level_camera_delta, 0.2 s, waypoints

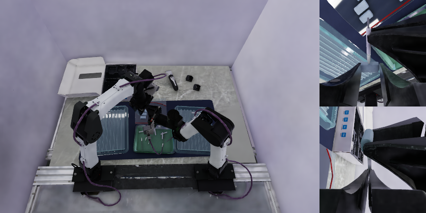R -52 822 491, -90 7 43, -5 -100 6, 4. L -88 813 465, 11 98 14, 80 -1 -60, 31. Camera 965, 2 86 52, 100 -3 0

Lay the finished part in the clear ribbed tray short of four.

R488501487500493500496 L502499503501500499469
